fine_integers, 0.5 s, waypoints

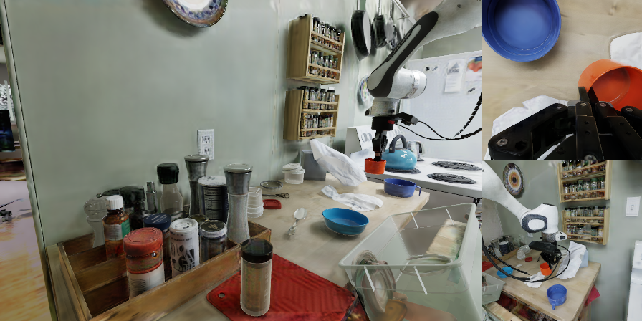R 367 -217 142, -2 11 -99, -6 99 11, 3. Camera 54 784 307, 73 -65 -19, -66 -75 1
36697,-21740,14220,971,-31169,-1677,306

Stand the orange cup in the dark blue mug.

31222,-30902,13775,1384,-31243,-1752,24
